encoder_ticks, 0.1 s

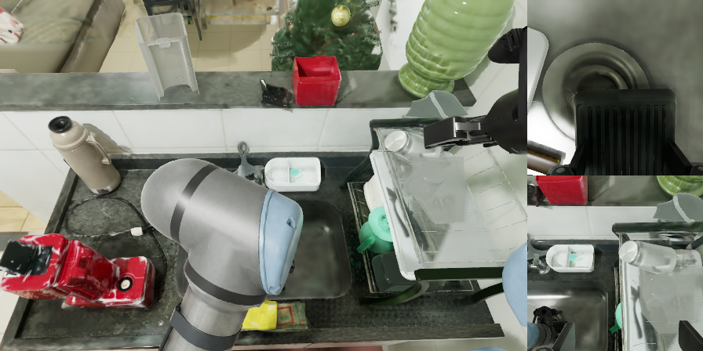R joints -73 -53 -112 -77 81 15, 373 -339 547, 49 -2 -87, -1 -100 2, 88. L joints -119 -145 -120 -5 90 -29, 359 -74 -121, 0 1 -100, 0 -100 -1, 72. Camera 83 -30 901, 55 -2 -84, -3 -100 1
1217,1442,774,1169,2968,2214,88,697,399,679,1994,3076,1721,72

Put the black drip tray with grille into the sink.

1217,1442,774,1169,2968,2214,88,699,392,683,1998,3075,1722,32
